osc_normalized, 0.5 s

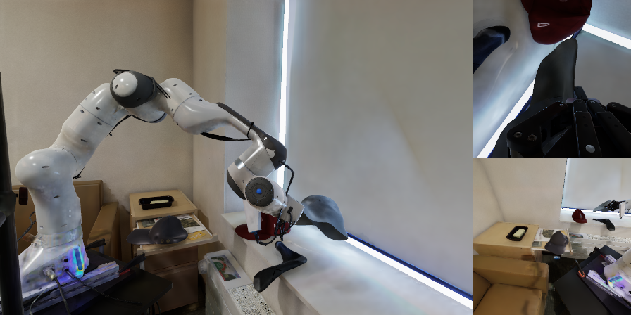R 451 -582 243, 92 7 -39, 34 37 87, 1. Camera -369 -801 521, 88 45 -12, 46 -89 2

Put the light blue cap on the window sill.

[0.004, -0.356, -0.079, 0.014, -0.002, -0.115, 1.00]
